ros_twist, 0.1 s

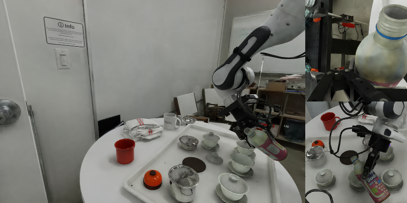R 418 -65 135, -67 38 -64, 69 3 -72, 67. Camera 425 611 435, 61 -75 -26, -77 -64 2

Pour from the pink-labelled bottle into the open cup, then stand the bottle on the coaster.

twist: {linear: {x: 0.050, y: 0.035, z: 0.040}, angular: {x: 0.48, y: -0.47, z: 0.04}}
gripper: {position: 0.027}
